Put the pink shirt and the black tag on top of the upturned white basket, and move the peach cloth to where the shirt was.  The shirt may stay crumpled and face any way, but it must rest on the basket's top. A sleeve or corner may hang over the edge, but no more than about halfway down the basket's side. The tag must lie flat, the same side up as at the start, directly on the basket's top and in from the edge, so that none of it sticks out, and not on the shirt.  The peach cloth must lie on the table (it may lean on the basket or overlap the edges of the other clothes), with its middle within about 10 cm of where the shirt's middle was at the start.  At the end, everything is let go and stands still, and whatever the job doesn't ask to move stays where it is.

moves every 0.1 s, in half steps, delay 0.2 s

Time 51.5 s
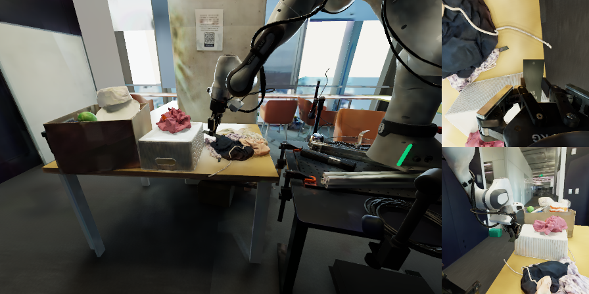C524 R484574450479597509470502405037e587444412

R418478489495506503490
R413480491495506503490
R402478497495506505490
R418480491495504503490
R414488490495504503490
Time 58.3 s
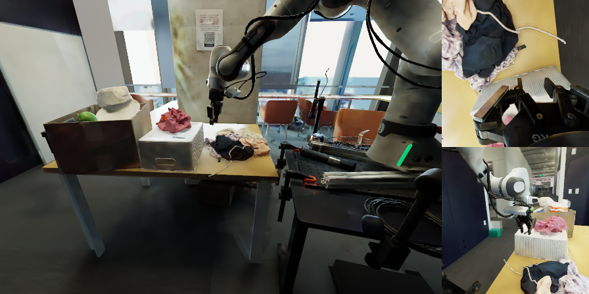C524 R491566470490599505464501407048e590445419

R566504555502498501500
R547502548
R550504555501498502500
R551506557502496501500
R557510565
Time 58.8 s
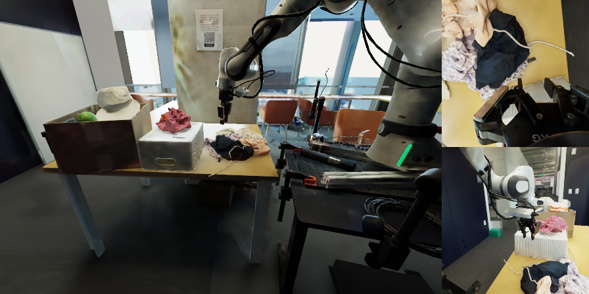C524 R504567476494600503463501407048e595441421

R543506557
R544510561503498503500
R545512566503498503500
R551514573504498501500
R537510564
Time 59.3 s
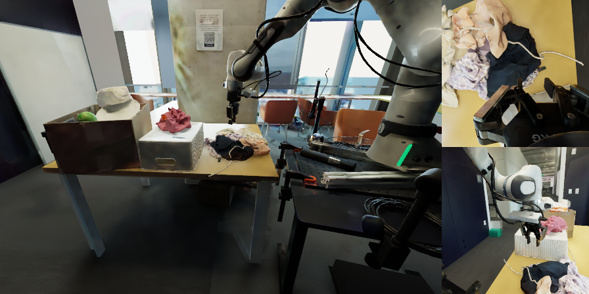C524 R515570484497600501463500407048e598440425

R538514568
R539518570503498503500
R545522580
R533520571
R534524575503498503500
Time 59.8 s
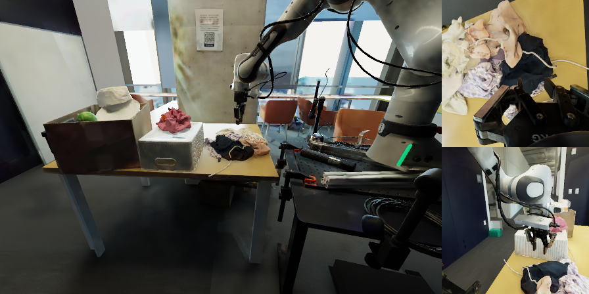C524 R526572492499600500462500407048e601440428

R535528578
R541534585503496503500
R528530576
R528532580503498503500
R529532586
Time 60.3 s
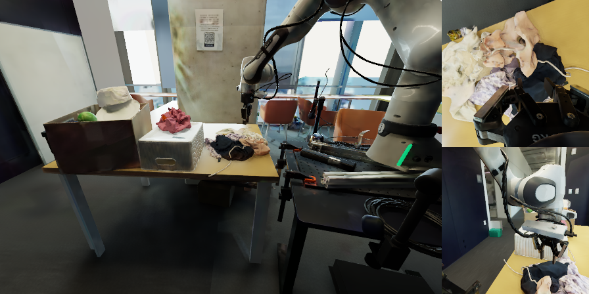C524 R536575500500600499462499407048e604441432

R531532593504498501500
R523530585
R520528582
R514526572
R511524567
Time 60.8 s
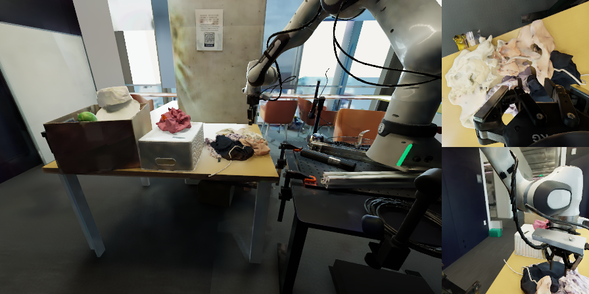C524 R547579510501600498461499408048e607444437

R508522564
R505520559504496501500
R502518556
R500516554
R499516551
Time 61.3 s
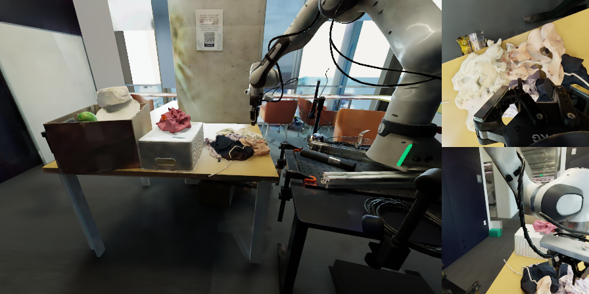C524 R551581515501600498462499408048e608446440

R499516549
R501516550502498501500
R498514547
R495512542
R490512539
